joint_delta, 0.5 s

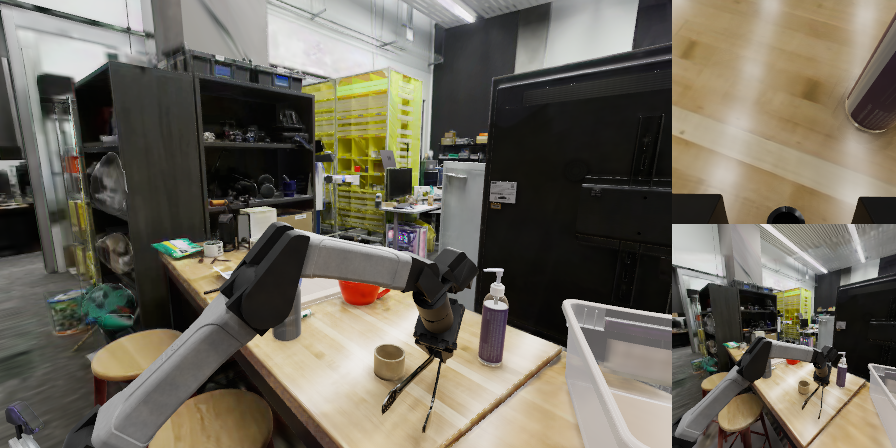R joints -32 140 124 -36 -21 -23, 526 -271 44, 67 0 -74, -1 -100 -1, 21. Camera -112 -424 446, 83 52 -20, 53 -85 0

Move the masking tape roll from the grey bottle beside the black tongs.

R505500440567533536489
